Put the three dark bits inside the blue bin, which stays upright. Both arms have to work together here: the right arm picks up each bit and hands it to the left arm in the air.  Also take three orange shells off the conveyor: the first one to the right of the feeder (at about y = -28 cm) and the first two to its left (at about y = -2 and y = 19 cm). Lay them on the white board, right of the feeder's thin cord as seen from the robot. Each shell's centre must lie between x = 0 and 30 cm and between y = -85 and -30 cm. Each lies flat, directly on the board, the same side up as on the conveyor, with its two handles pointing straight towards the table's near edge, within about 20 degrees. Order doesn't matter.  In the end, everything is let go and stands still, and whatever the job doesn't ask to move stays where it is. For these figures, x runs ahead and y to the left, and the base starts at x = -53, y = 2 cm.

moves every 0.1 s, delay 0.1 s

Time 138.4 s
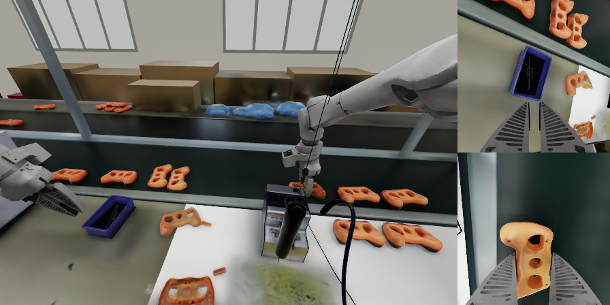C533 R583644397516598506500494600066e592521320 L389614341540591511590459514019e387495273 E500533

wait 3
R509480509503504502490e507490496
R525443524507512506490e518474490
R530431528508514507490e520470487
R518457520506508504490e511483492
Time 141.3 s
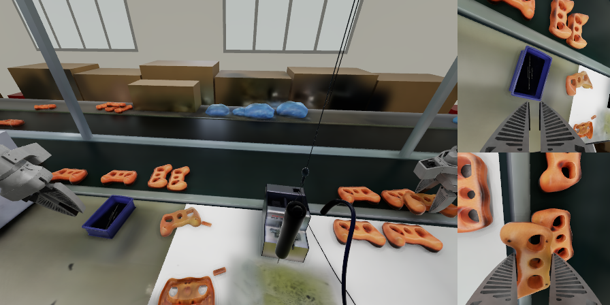C533 R686634364517598512510486599066e629526284 L389614341540591511590459514019e387495273 E500533

R533518426494501501490e509510471
R518510455497501501490e505506482
R509504481e502503493
R503501496
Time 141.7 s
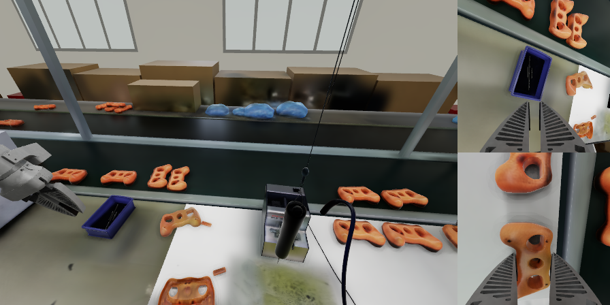C533 R698641339517598505511493599066e633530274 L389614341540591511590459514019e387495273 E500533

hold
hold
hold
R501502500
R501505500
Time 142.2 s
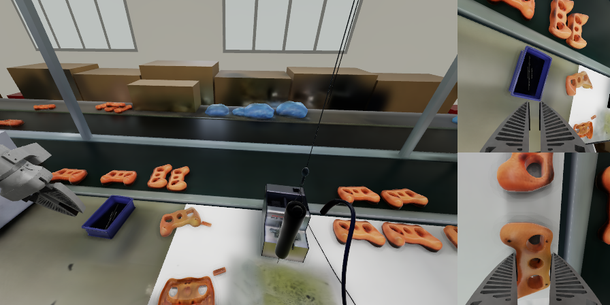C533 R698641339517598505511493599066e633530274 L389614341540591511590459514019e387495273 E500533

R501505500
R500504500
R499502501
R499501502
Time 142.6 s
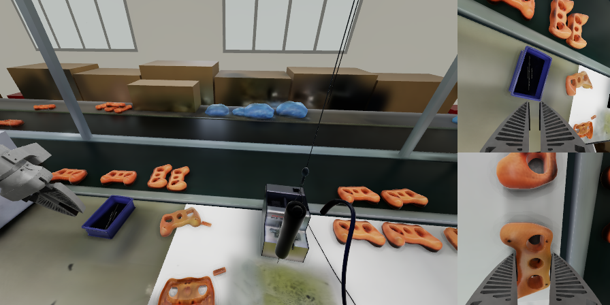C533 R698643338517598504511494599066e633531274 L389614341540591511590459514019e387495273 E500533

R499501502500500500517e499506500
R499501501500500500517e500506499
R502503493499501500514
R502501495
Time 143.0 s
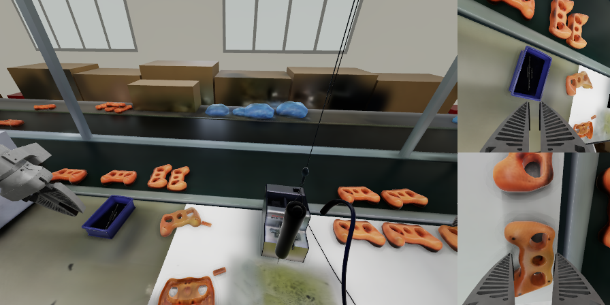C533 R697642340517598505510493599080e632533274 L389614341540591511590459514019e387495273 E500533

R501493501
R500487502
R501484501
R501484501
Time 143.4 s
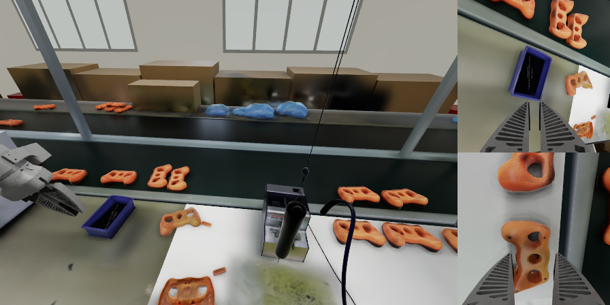C533 R698640339516599505511494599081e633531273 L389614341540591511590459514019e387495273 E500533

R501483501
R502483500
R502483501
R501484500
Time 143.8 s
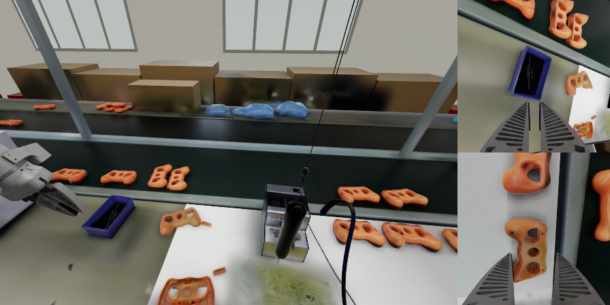C533 R698634339516599505511493599081e633529271 L389614341540591511590459514019e387495273 E500533

R501490500
R501489501
R501487499
R501484500
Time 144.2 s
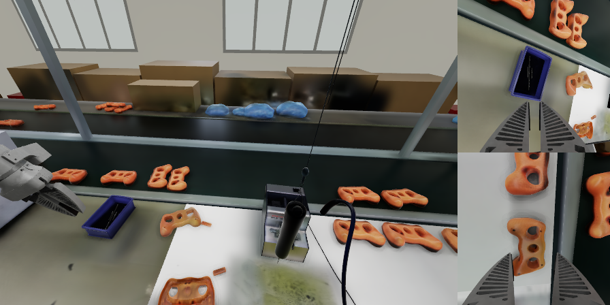C533 R698630339516599505511494599081e634527270 L389614341540591511590459514019e387495273 E500533

R501483501
R502483501
R502484501
R502484500
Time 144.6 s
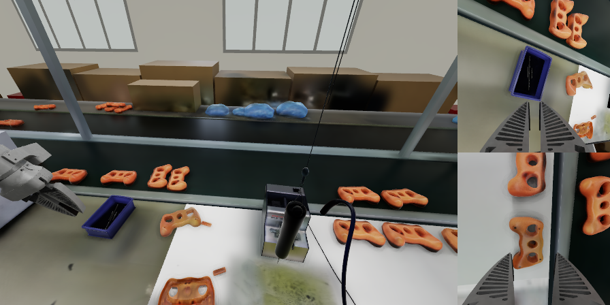C533 R698624339516599505511493599081e634526269 L389614341540591511590459514019e387495273 E500533

R501484499
R500489500
R500495501
hold
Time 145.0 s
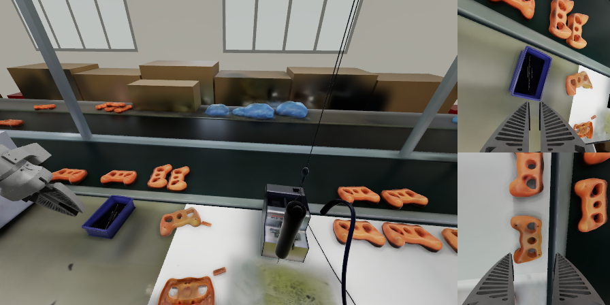C533 R698619339517598505511493599081e634524269 L389614341540591511590459514019e387495273 E500533

hold
hold
hold
hold
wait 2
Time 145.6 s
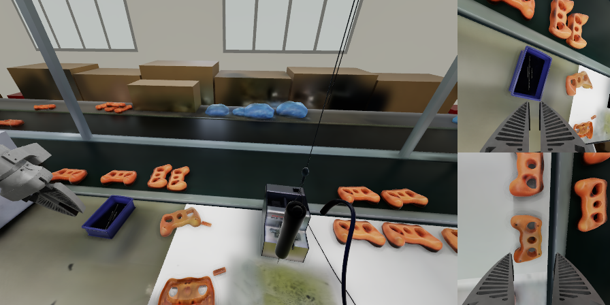C533 R698618339517598505511493599081e634524269 L389614341540591511590459514019e387495273 E500533

hold
hold
hold
hold
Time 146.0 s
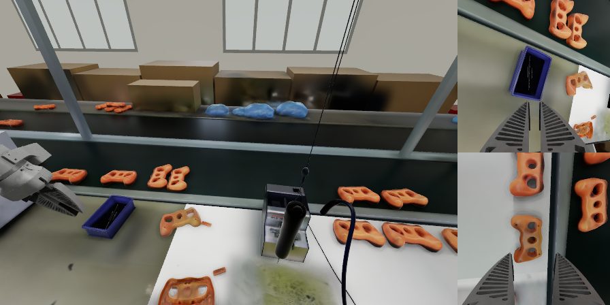C533 R698619339517598505511493599081e634525269 L389614341540591511590459514019e387495273 E500533

hold
hold
hold
hold
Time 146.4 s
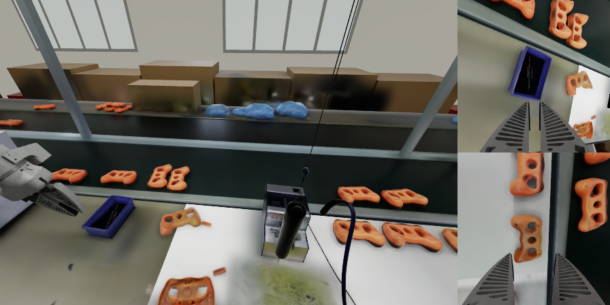C533 R698619339517598505511493599081e634525269 L389614341540591511590459514019e387495273 E500533

done
